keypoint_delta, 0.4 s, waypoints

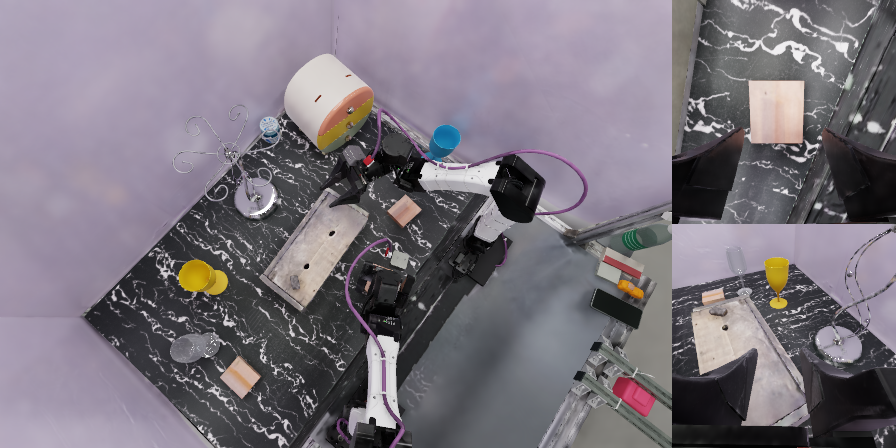R -8 816 318, -89 0 -45, -45 1 89, 49. L 146 983 110, 20 77 61, 95 0 -32, 88. Camera 1056, 1 96 28, 100 -1 0

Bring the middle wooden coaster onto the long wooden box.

R500500500502500496498500504 L491548497504499498496499502
